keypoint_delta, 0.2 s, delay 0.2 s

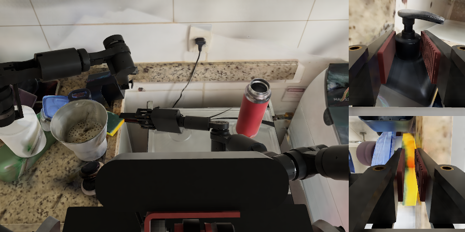R -197 903 719, -94 21 27, 22 98 0, 11. L -205 865 863, -8 89 45, 12 46 -88, 28. Camera 941, -1 78 63, 100 2 0

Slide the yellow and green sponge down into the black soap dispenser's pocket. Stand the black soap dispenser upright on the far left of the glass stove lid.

R524482498503511499498490499 L500500500497487525504513475
